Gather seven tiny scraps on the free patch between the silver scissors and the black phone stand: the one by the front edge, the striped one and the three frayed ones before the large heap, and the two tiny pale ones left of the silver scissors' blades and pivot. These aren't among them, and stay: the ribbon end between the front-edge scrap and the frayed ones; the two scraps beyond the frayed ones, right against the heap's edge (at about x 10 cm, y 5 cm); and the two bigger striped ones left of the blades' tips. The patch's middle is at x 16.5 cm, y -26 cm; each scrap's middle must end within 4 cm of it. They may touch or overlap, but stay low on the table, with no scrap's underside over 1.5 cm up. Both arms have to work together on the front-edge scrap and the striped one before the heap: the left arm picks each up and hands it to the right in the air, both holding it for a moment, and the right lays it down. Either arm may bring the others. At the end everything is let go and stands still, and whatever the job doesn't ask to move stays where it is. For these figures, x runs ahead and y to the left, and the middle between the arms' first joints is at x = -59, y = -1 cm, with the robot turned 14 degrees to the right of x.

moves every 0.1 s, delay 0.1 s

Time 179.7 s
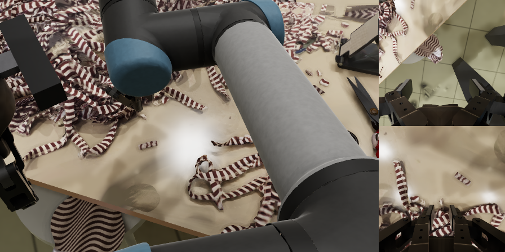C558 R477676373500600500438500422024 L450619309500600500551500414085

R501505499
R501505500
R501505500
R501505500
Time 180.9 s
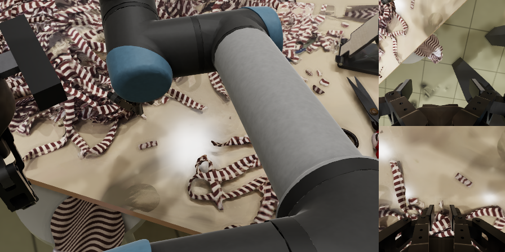C558 R477679373500600500438500422024 L450619309500600500551500414085

R501505499
R501504499
R501504499
R501504499
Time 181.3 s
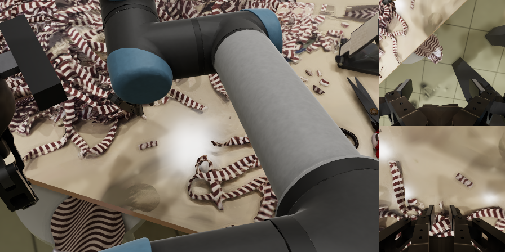C558 R477680373500600500437500422024 L450619309500600500551500414085

R501504500
R501504500
R501505500
R501505500
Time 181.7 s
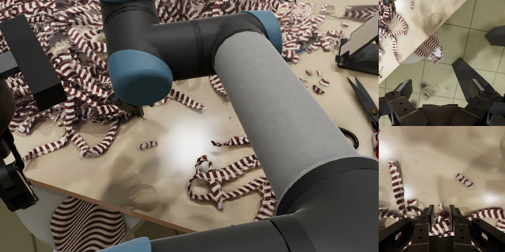C558 R477681373500600500437500422024 L450619309500600500551500414085

R501505499
R501505499
R501505499
R501505500
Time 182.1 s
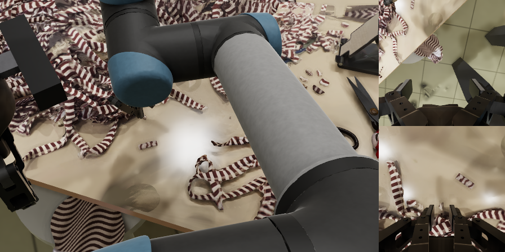C558 R477682373500600500437500422024 L450619309500600500551500414085

R501505500
R501505500
R501505500
R501505499
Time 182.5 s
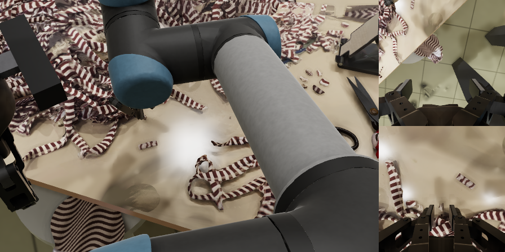C558 R477683373500600500437500422024 L450619309500600500551500414085

R501505499
R501505499
R501505499
R501505500
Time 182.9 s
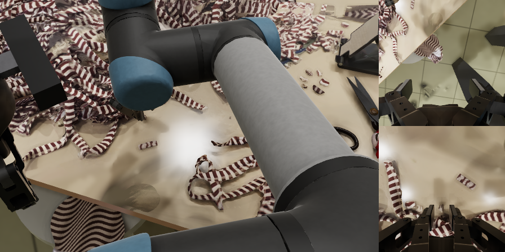C558 R477684373500600500437500422024 L450620309500600500551500414085

R501505500
R501505500
R501505500
R501505499
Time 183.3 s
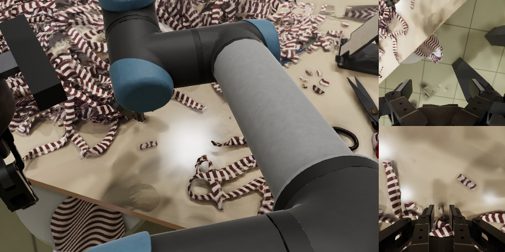C558 R477685373500600500437500422024 L450620309500600500551500414085

R501505499
R501505499
R501505499
R501505500
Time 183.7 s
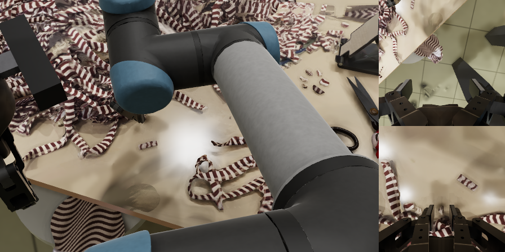C558 R477686373500600500437500422024 L450620309500600500551500414085

R501505500
R501505500
R500505500
R500505499
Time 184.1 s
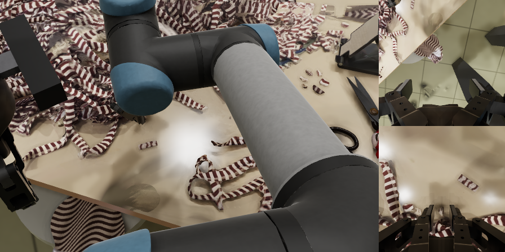C558 R477687373500600500437500422024 L450620309500600500551500414085

R500504499
R501504499
R501504499
R500504499
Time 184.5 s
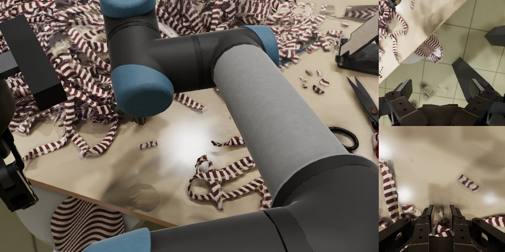C558 R477688373500600500437500422024 L450620309500600500551500414085

R500504500
R500503500
R500503500
R500502500
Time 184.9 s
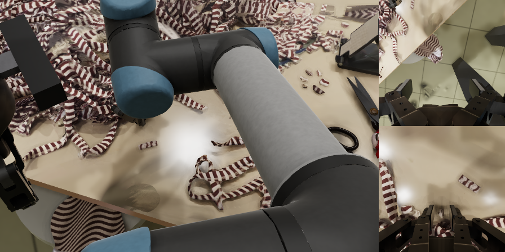C558 R477689373500600500437500422024 L450620309500600500551500414085

R500502500
hold
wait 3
R501500499500500500479
R501500499500500500479
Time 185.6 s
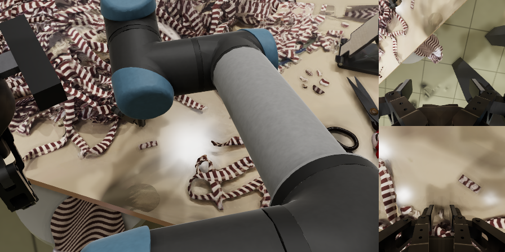C558 R477689373500600500438500422024 L450620309500600500551500414085

R501500499500500500479
hold
R500498500500501500490
R500496499
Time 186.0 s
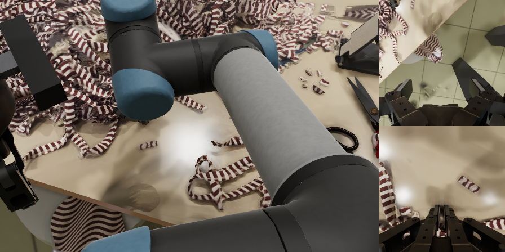C558 R477690373500600500438500422007 L450620309500600500551500414085

R500496500
R500496500
R500496500
R500496500
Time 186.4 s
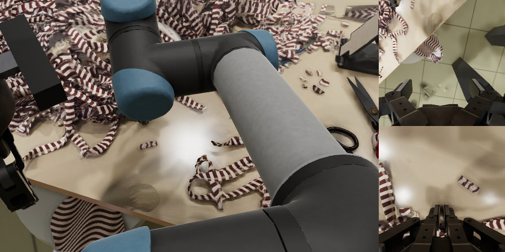C558 R477690373500600499437500422007 L450620309500600500551500414085

R500496500
R500496500
R500491500
R500485501
R506463500
R512442500
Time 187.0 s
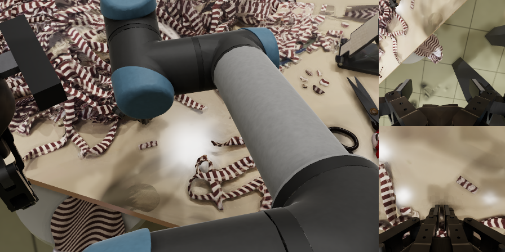C558 R477688372500600499437500422007 L450620309500600500551500414085

R511448500
R509459501
R506475501
R503487501
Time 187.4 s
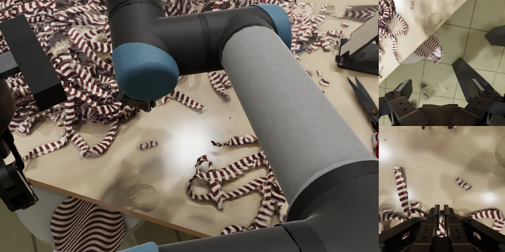C558 R480677372500600499437499423007 L450620309500600500551500414085

R502493502
R501496502
R501498502
hold
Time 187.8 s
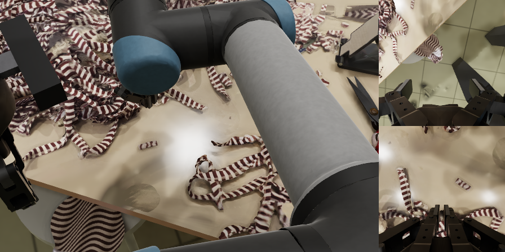C558 R480674372500600499437500423007 L450620309500600500551500414085

hold
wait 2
R508501504500499500493
R531503515500496500493
R566504530500493500493
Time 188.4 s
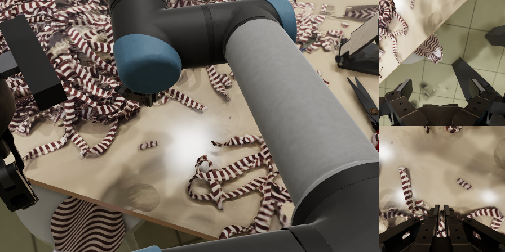C558 R481674373500600500437500422007 L450620309500600500551500414085

R606507543500490500493
R595507537500491500493
R622509540500489500493
R644511539499487500493
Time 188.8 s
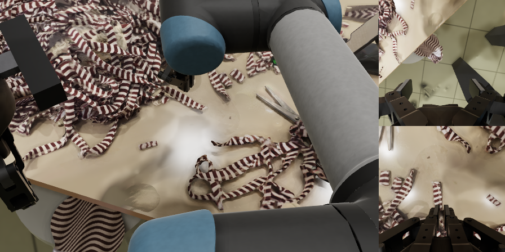C558 R500674382500600501443501418007 L450620309500600500551500414085

R619510530499489500493
R636512526499488500493
R600510516499491500493
R610511513499491500493
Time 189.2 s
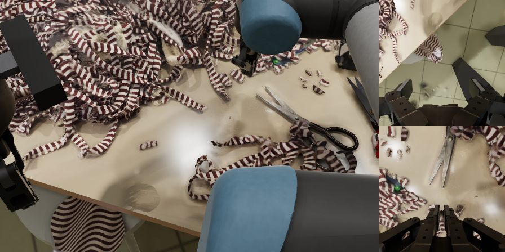C558 R530675391500600501451501413007 L450620309500600500551500414085

R608511509499491500493
R594510505499492500493
R569508502499494501493
R543507500499496501493
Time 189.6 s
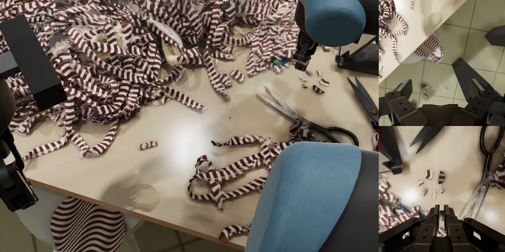C558 R555676395500600501457501410007 L450620309500600500551500414085

R522506499
R510506499
R504506499
R501506499
